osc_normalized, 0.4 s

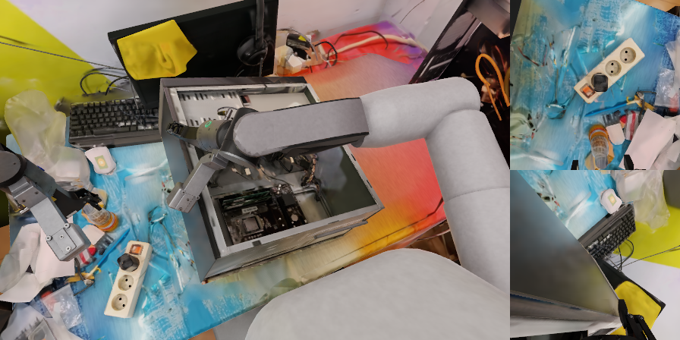R 511 81 298, 67 35 -65, 37 61 70, 33. L 443 337 228, -1 1 -100, -34 94 1, 59. Camera 119 68 832, 42 -18 -89, -39 -92 0

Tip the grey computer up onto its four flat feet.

[-0.008, -0.096, 0.103, 0.071, -0.007, -0.008, 1.00, 0.000, 0.000, 0.000, 0.000, 0.000, 0.000, -0.71]
